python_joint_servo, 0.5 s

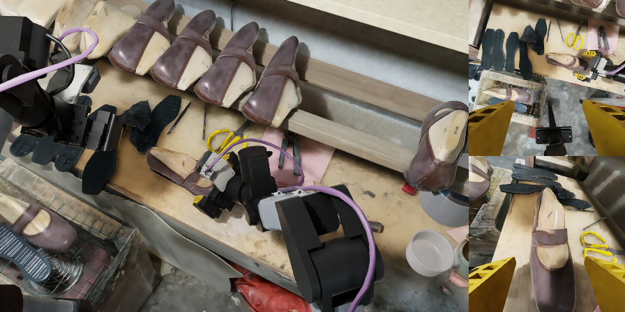R joints 31 117 58 23 -27 -34, 390 88 60, 39 76 -52, 92 -31 24, 93. L joints 12 77 97 -82 7 10, 279 269 314, 47 -3 -88, -1 -100 3, 93. Camera -78 -79 814, 59 14 -80, 24 -97 1
right.servo_j([0.538, 2.035, 1.017, 0.398, -0.472, -0.589])
right.gripper.move(0.093)
left.servo_j([0.205, 1.345, 1.685, -1.433, 0.122, 0.180])
left.gripper.move(0.093)

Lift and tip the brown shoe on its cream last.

right.servo_j([0.540, 2.042, 1.037, 0.403, -0.486, -0.597])
